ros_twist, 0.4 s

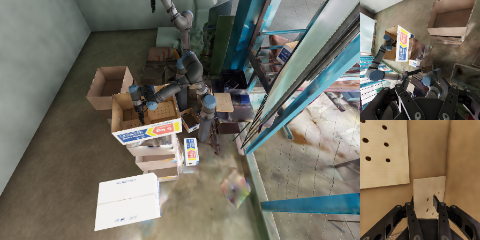R -620 -228 218, -9 -46 -88, -18 -86 47, 53. L -166 515 697, -23 -47 -85, 11 86 -51, 88. Camera -566 -970 1300, 19 49 -85, 91 -42 -4

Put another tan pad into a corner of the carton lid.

right_twist: {linear: {x: 0.007, y: 0.028, z: -0.021}, angular: {x: 0.02, y: 0.00, z: 0.00}}
right_gripper: {position: 0.058}
left_twist: {linear: {x: 0.000, y: 0.000, z: 0.000}, angular: {x: 0.00, y: 0.00, z: 0.00}}
left_gripper: {position: 0.088}
